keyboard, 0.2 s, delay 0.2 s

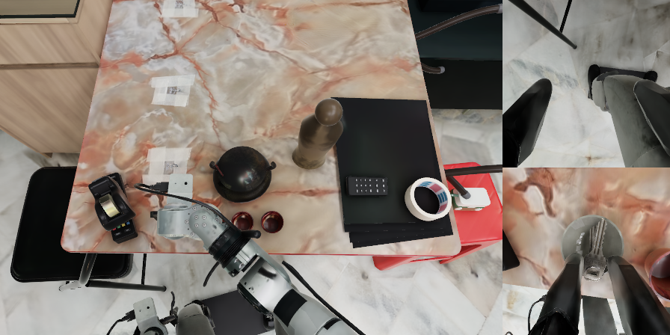R -148 700 147, -15 97 18, 99 14 6, 19. L -252 992 -57, -18 93 33, 93 5 37, 75. Camera 1080, 0 93 36, 100 0 0

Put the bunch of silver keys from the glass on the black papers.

R> r12 w1 x19
